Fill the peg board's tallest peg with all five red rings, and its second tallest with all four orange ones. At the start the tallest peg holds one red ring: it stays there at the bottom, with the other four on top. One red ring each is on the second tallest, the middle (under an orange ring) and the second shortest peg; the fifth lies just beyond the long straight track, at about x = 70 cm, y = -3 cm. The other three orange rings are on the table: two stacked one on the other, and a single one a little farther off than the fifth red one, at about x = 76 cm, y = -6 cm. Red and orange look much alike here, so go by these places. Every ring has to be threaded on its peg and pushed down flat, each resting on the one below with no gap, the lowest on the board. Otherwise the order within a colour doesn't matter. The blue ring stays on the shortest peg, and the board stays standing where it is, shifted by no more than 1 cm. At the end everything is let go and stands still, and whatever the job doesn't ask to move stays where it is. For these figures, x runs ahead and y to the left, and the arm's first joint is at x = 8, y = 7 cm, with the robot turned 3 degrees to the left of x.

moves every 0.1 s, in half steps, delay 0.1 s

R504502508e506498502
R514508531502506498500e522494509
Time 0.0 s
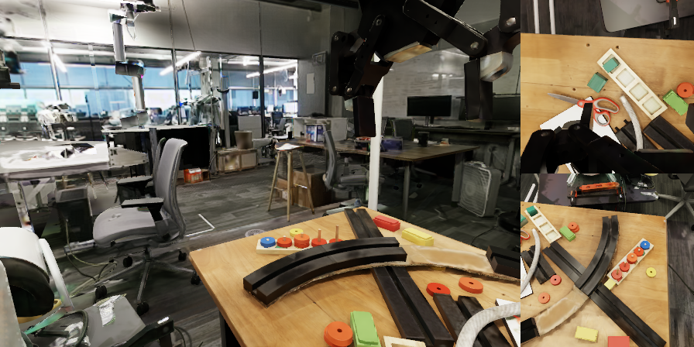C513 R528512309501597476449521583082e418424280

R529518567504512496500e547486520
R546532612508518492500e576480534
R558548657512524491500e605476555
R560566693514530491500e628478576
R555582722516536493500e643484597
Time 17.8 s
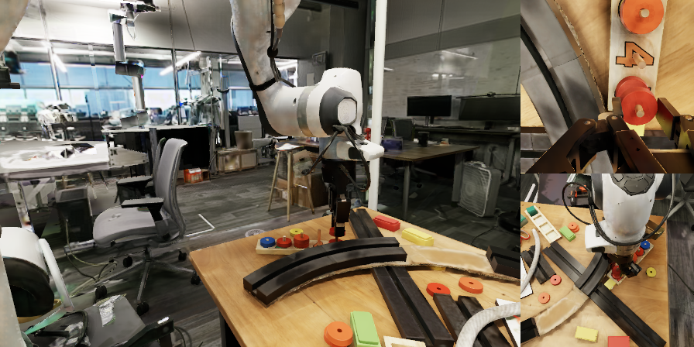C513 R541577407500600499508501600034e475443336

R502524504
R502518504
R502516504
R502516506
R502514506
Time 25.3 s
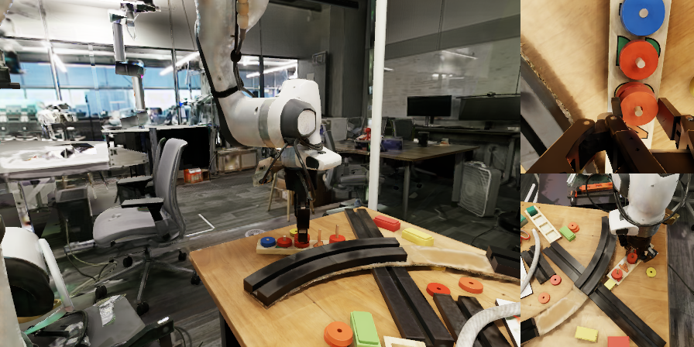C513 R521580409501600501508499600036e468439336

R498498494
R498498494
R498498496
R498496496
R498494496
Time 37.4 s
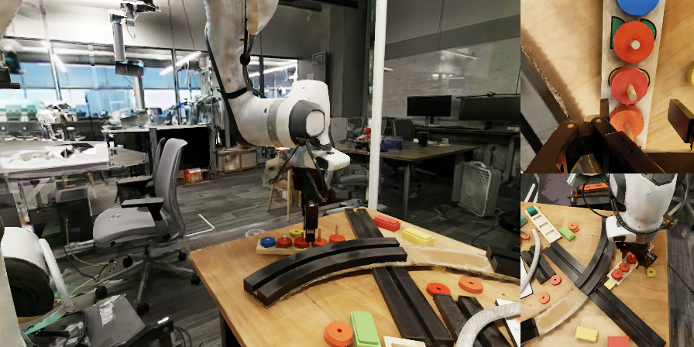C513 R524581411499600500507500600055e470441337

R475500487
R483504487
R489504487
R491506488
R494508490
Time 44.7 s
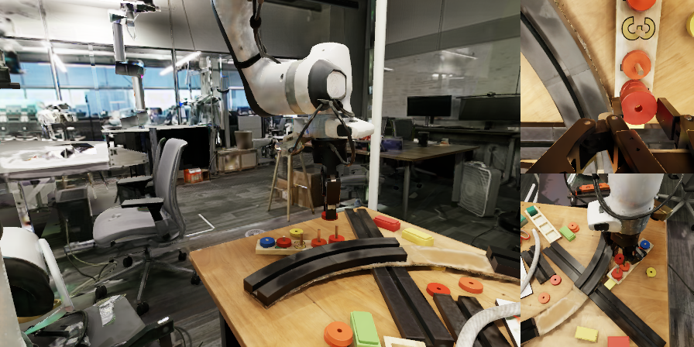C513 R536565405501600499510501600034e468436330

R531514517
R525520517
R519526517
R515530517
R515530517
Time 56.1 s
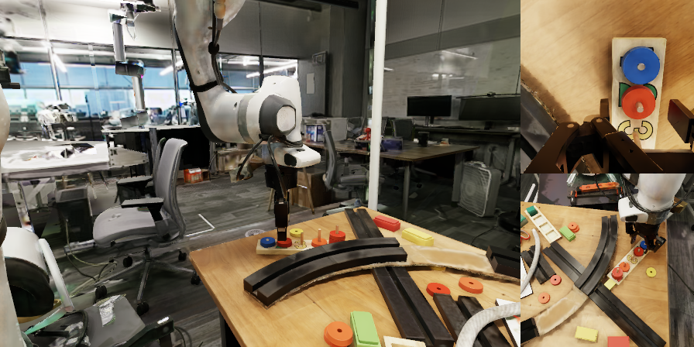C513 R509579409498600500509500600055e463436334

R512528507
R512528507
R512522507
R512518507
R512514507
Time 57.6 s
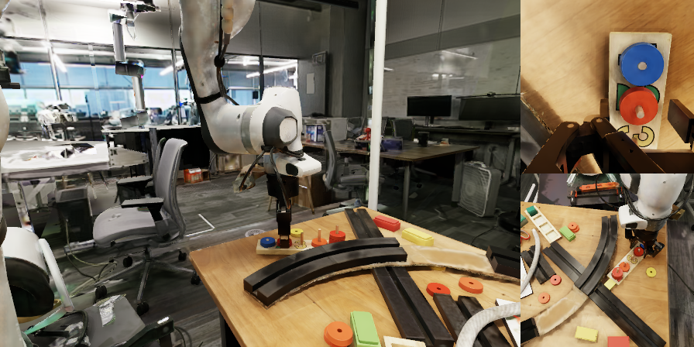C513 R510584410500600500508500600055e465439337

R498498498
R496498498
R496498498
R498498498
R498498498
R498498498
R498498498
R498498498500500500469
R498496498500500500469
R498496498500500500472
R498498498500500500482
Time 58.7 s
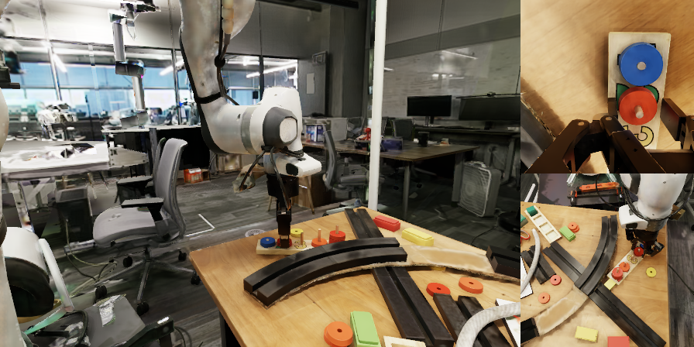C513 R510584410500600500508500600035e465439337

R498496498500500500490
R498496498500500500490
R498496498500500500490
R498494496
R498494496
R498494496
R498496496
R498498496
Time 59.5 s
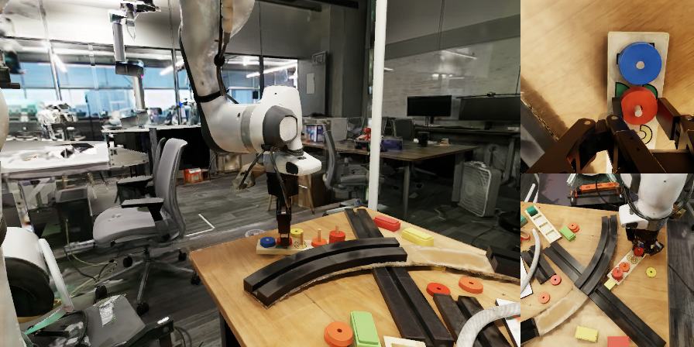C513 R510583410500600500508500600035e465439337

R498498496
R498498496
R498498496
R498498496
hold
R500498498
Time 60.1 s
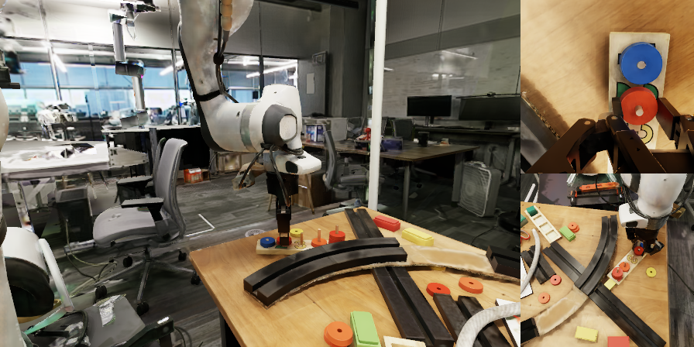C513 R510583410500600500508500600035e464438336

hold
R500498500
R500496500
R500496500
R500494500
R500492500
R500490498
R498486498498500500490
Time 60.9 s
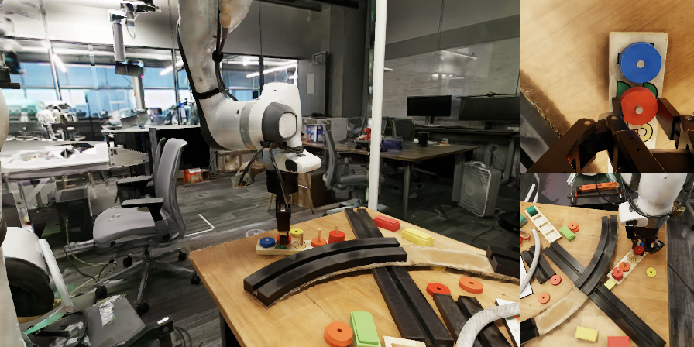C513 R510582410500600500508500600035e464438336

R498484498
R500482500
R500482500
R500484502
R500484502
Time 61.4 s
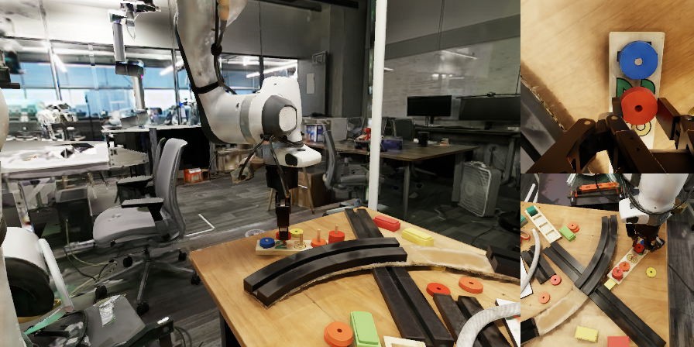C513 R510578409499600499508501600035e463436334

R500484502
R502472502
R504462502502500498490
R528460499
R552464495
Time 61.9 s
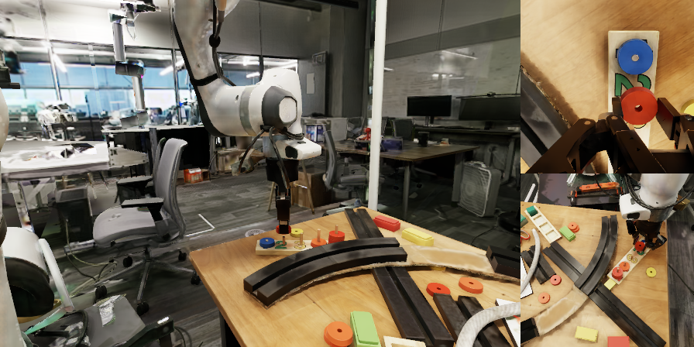C513 R510574409500600499508501600035e462435332

R578472492
R596480495
R604484501
R602490505
R595496511
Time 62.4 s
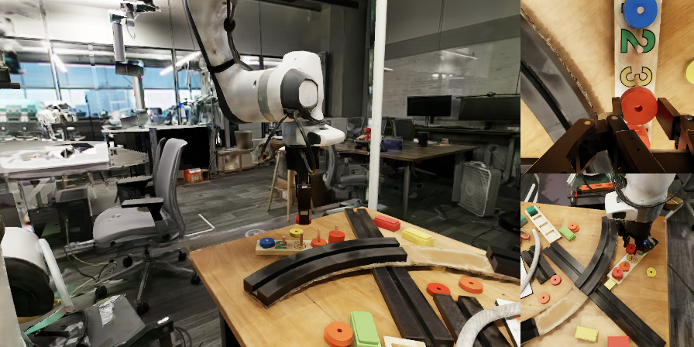C513 R525567405501600500510500600035e464434329

R583504516
R569508519
R549512522
R543514520
R539516520
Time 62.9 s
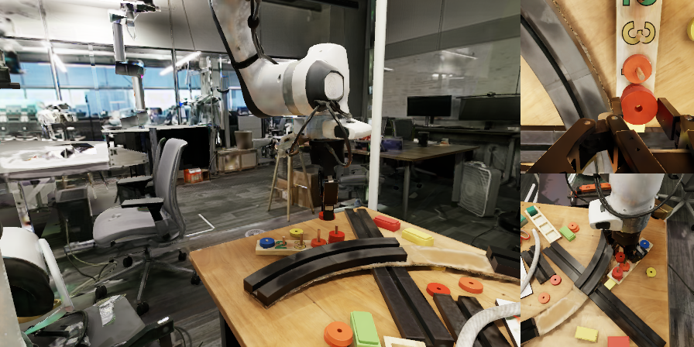C513 R535565405501600499510501600035e468436329

R537516518
R537516518
R531514517
R523520519
R517526519
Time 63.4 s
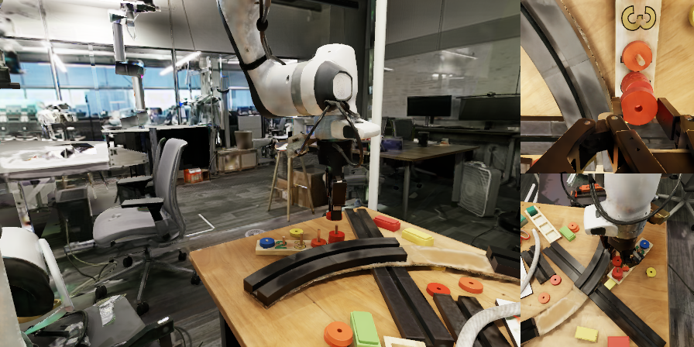C513 R539566405501600499509501600035e470437330

R515530519
R515530519
R515524519
R515520521
R517516521
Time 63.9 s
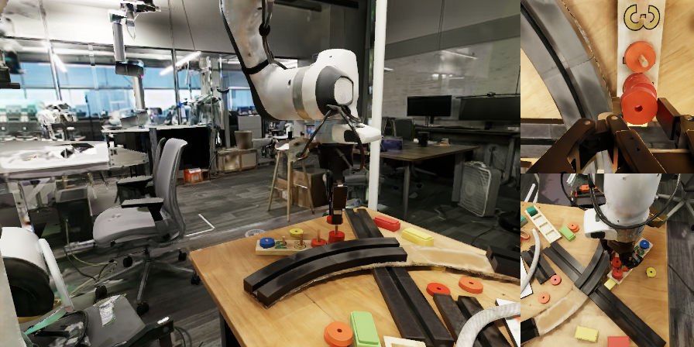C513 R539568404501600498509502600035e471438332

R517514521
R517514521
R515514519
R515514517
R511512513
R506506510
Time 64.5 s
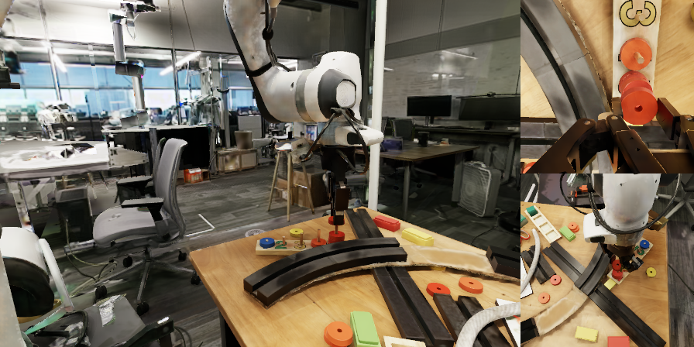C513 R541570406500600499508501600035e472439333

R500502506
R498498502
R496496500
R496496498
R498496496
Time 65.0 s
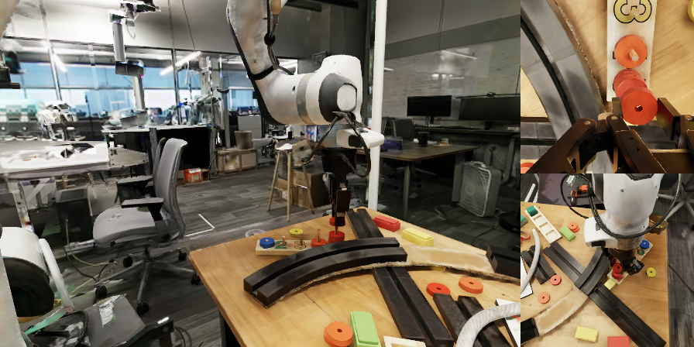C513 R541570407500600500508500600035e472440334

R498496496
R498496496
R498496496
R496496498
R496496498
R496498498
R496500498
R496502498
R496502498
R496504498
R496504498
R496504498
R498504498
R498504498
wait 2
R500502502
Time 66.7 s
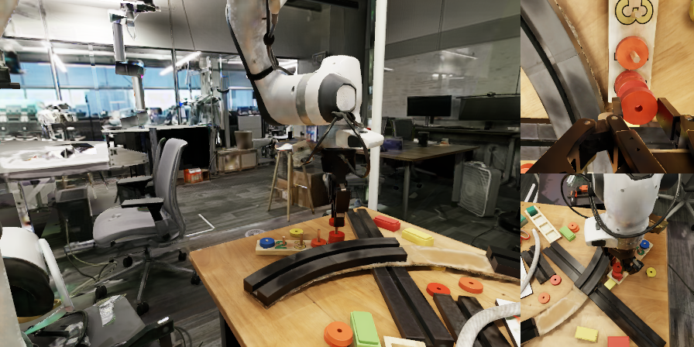C513 R541571407500600500508500600035e472440334

R500502502
R500504502
R500504500
R500504500
R500506502
R500506502
R502510502
R502512502
R502510502
R502510502
R502508504
R502508504
R502508504
R502508504
R502508504
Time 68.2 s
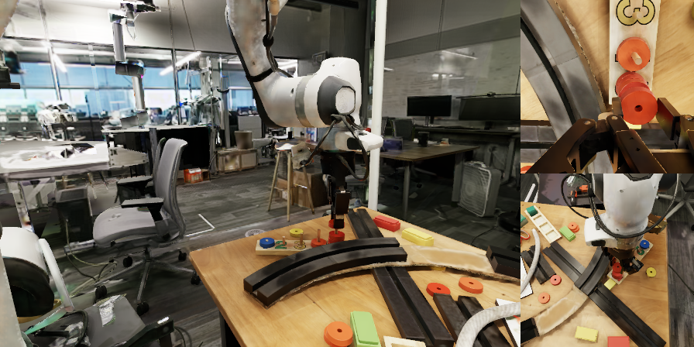C513 R540572407500600500508500600035e472440334

R502504504
R502502504
R502498504
R504498504
R502498504
R502498504
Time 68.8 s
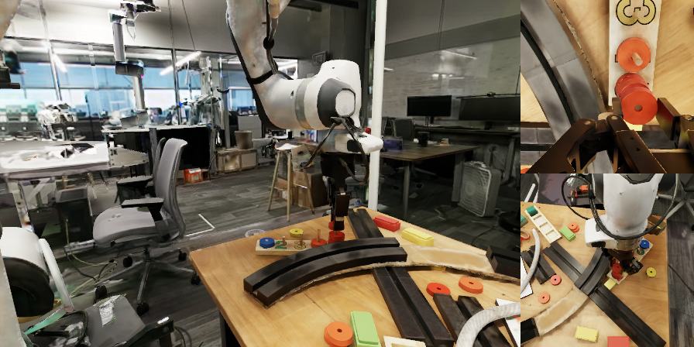C513 R540572407501600500508500600034e473441334

hold
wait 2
R502506500
R502512500
R502516502
R504518502
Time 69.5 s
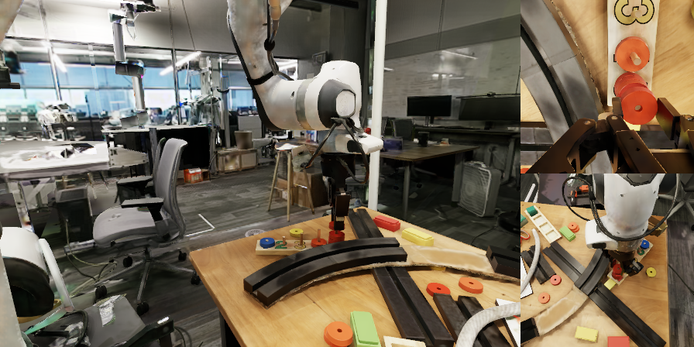C513 R541573407500600500508500600034e473442335

R504518502
R504518502
R502514500
R500510498
R500504498
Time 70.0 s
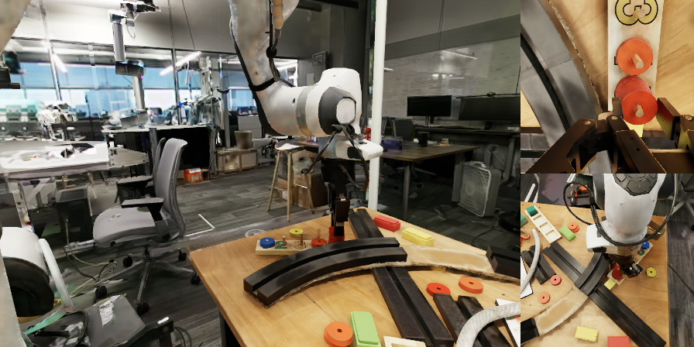C513 R541576407500600499508501600034e474443336

hold
R500502498502500500521
R500500498502500500521
R500500498502500500520
R498500496500500500512
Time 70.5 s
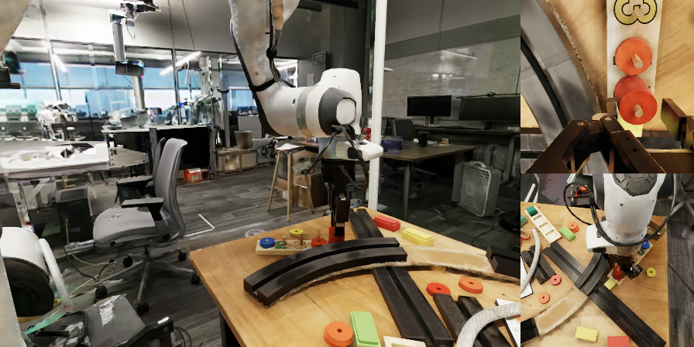C513 R541576408500600500509500600048e474443336

R498498496
R498498496
R498498496
R498498496
R498498496
R498498498
R498496498
R498496498
R498496498
R498496498
R498496498
R498496498
R498496498
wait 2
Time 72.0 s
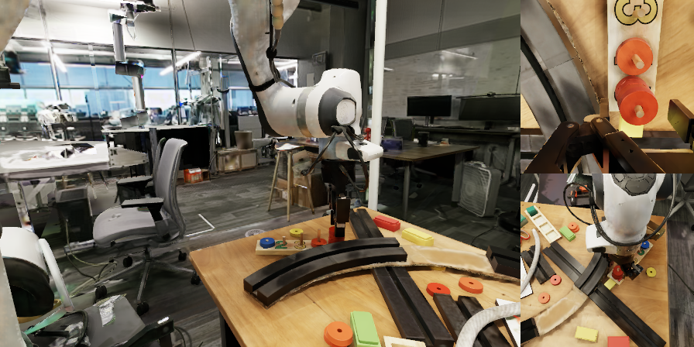C513 R541576407500600500509500600055e474443336

hold
R500482498
R498464496
R491446470
R481436443
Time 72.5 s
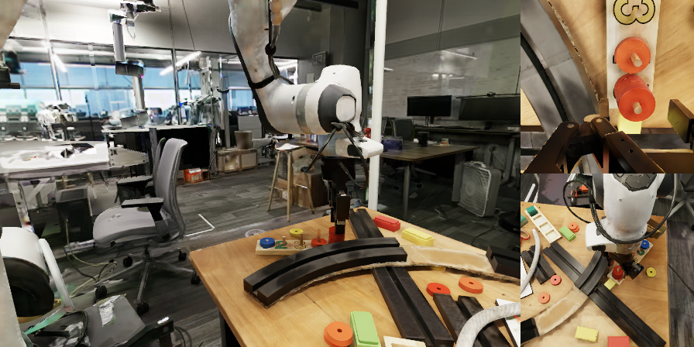C513 R541574407500600500509500600055e473441335

R476450415
R473468397
R473486391
R475496391
R477498395
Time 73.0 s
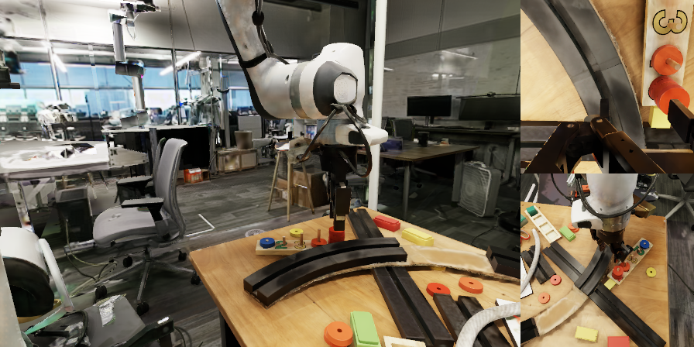C513 R537567394499600500510501600055e468434325

R479498401
R479496401
R481494401
R481492403
R483492403
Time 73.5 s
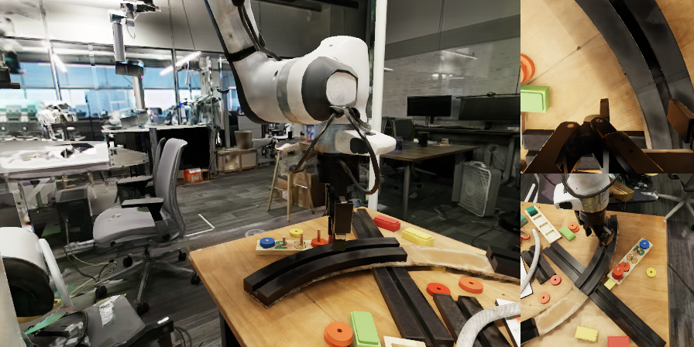C513 R531568373498600499510501600055e462428316

R483492403
R483492405
R485492405
R485490405
R488490414
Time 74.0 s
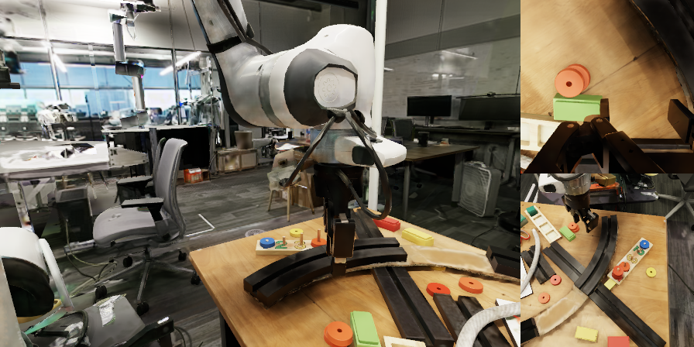C513 R527569357498600499510501600055e457424308

R492494424
R495500436502496496500
R502500456
R507510470
R511514477
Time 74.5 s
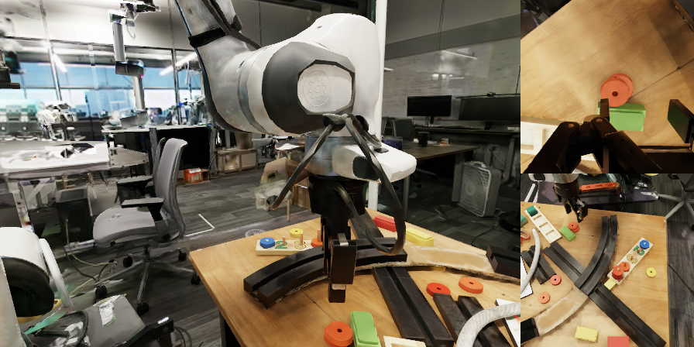C513 R522570344498600499509501600055e453422301

R513518481
R515518485
R517518487
R519520489
R522522491
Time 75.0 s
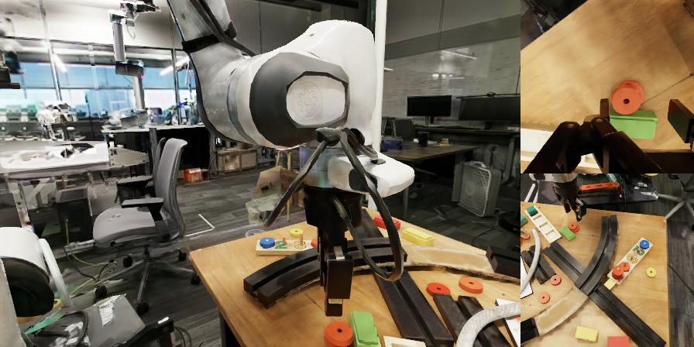C513 R521572341499600500509500600055e453423301

R522524491
R524520493
R524516495
R524510497
R524506499
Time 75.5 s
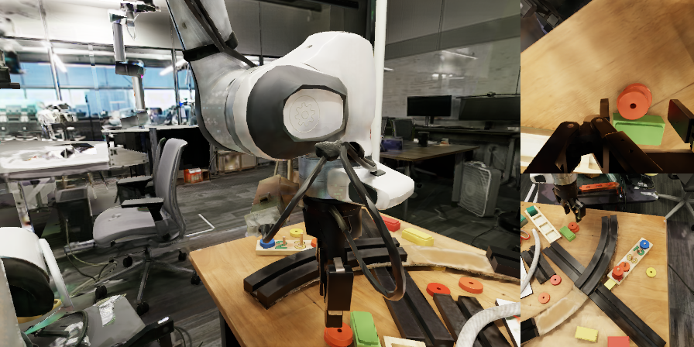C513 R521575340499600499508501600055e455423302

R524504501
R524504501
R520504501
R516504503
R512502505
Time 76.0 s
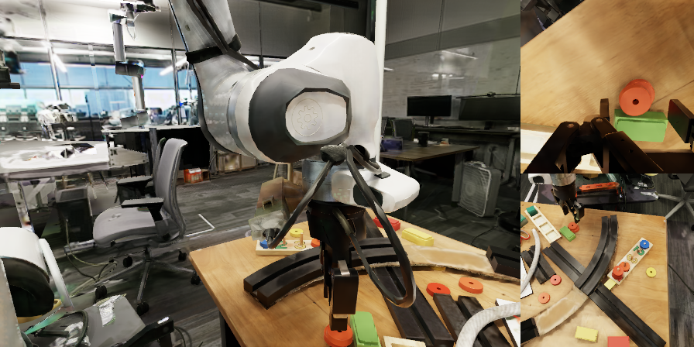C513 R522575339500600500508500600055e456423303

R508502506
R502500504
hold
R496498502
R496498502
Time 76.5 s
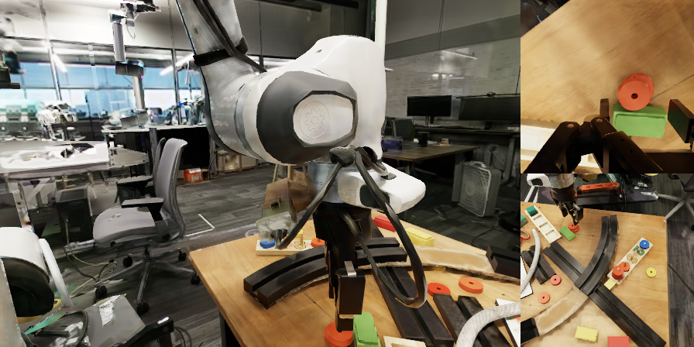C513 R524576340500600500508500600055e457424304

R496498502
R496498502
R496498500
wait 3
R500512500
R504522500
R506532500
R508530500
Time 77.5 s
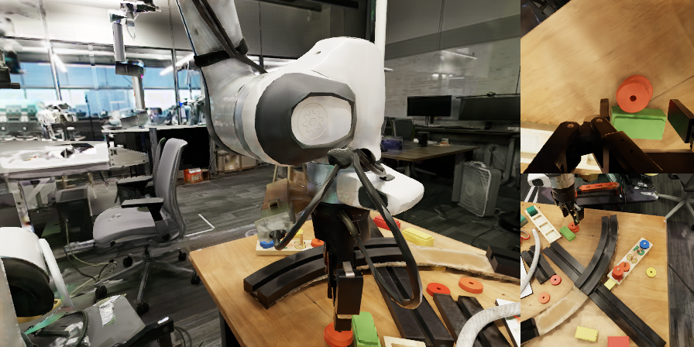C513 R524577340499600500509500600055e458424305

R508532502
R508528504
R508528506
R508526506
R508526506
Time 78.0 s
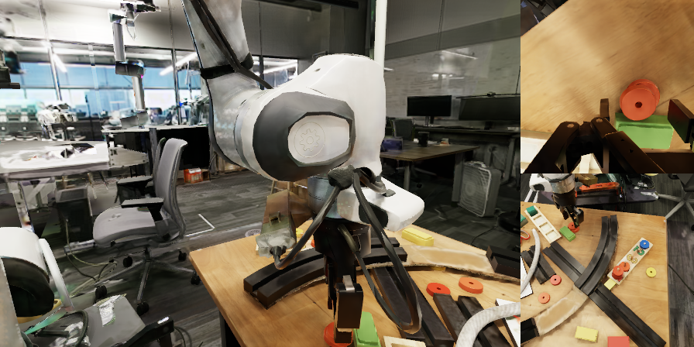C513 R524581339499600500509500600055e461425307

R506526506
R506520508
R506516508
R506510508
R506508506
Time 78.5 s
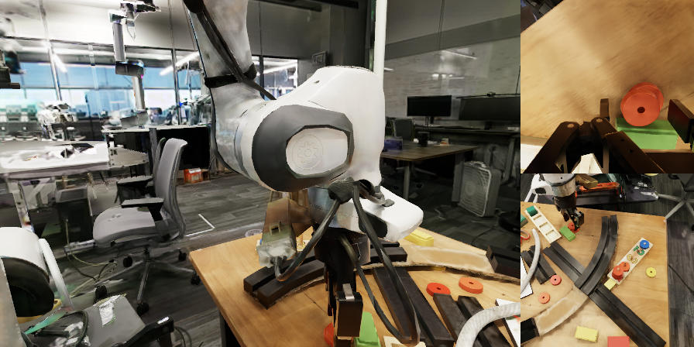C513 R524584339499600499509501600055e463427310

R506508506
R506508506
R506506504
R504506502
R504502498
